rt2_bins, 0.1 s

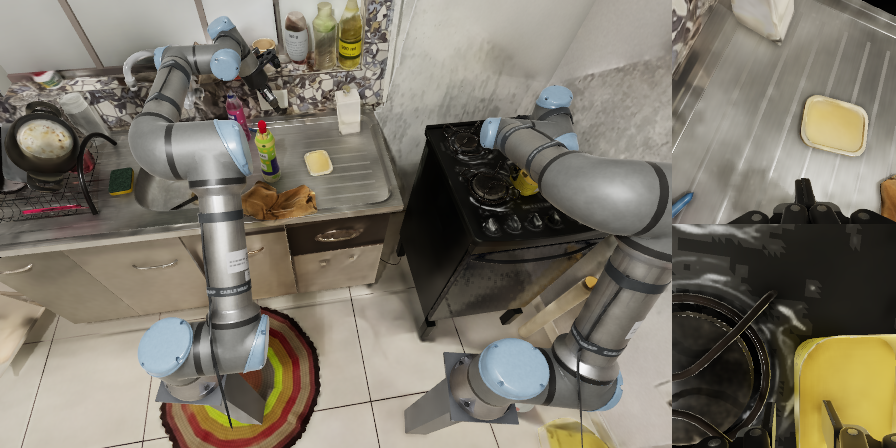R 630 -558 278, 5 -15 -99, 31 -94 16, 35. L 830 255 333, 3 -41 -91, -83 -52 20, 1. Camera -193 4 1159, 56 2 -83, 6 -100 1

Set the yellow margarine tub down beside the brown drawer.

0 128 128 128 128 128 128 155 128 128 128 128 128 128 255
